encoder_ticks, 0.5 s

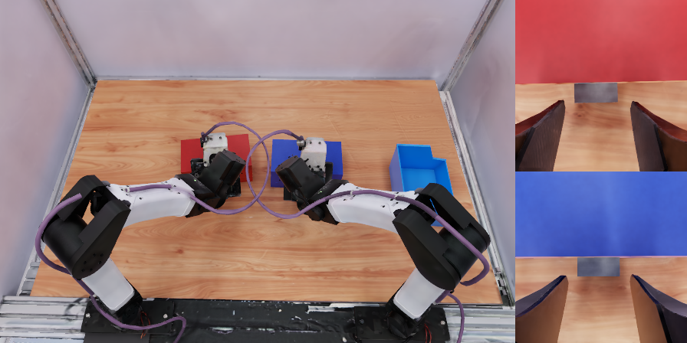R joints 44 94 48 -6 34 35, 322 -104 58, 77 -5 -64, -5 -100 2, 61. L joints -41 94 47 -4 -34 -34, 332 122 54, 76 8 -65, 10 -100 -1, 62. Camera -184 -10 942, 53 3 -85, 3 -100 -2
2554,3120,2596,1982,2440,2446,61,1576,3120,2588,1997,1660,1666,62

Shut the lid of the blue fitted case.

2576,3083,2593,1933,2448,2471,62,1551,3080,2584,1948,1643,1635,62
